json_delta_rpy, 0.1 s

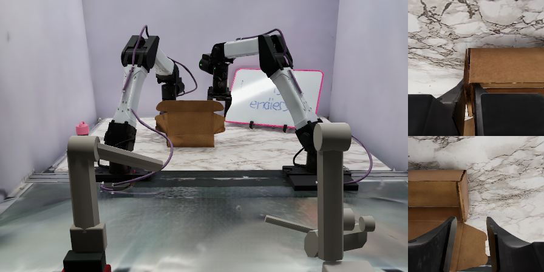R 351 -17 117, 23 3 -97, -4 -100 -4, 40. L 353 180 35, 3 0 -100, -3 -100 0, 7. Camera -1078 50 461, 96 -1 -29, -1 -100 0

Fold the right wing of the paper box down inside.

{"right": {"position": {"x": -0.5, "y": 1.4, "z": -11.8}}, "left": {"position": {"x": 1.0, "y": -0.2, "z": 2.0}, "rotation": {"roll": -0.1, "pitch": 0.1, "yaw": 0.0}, "grip": 0.00}}
